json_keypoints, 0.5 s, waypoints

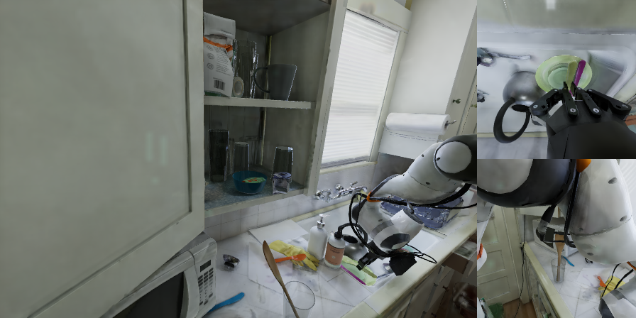R 364 -434 146, 33 -11 -94, 30 95 0, 15. Camera 298 494 825, 65 -71 -27, -73 -68 5
{"arm": {"points": [323.9, -421.9, 258.9, 358.7, -451.0, 146.5, 369.2, -417.9, 146.5]}}

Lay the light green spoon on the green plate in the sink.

{"arm": {"points": [330.3, -430.5, 232.1, 368.3, -453.3, 120.1, 374.5, -434.2, 120.1]}}
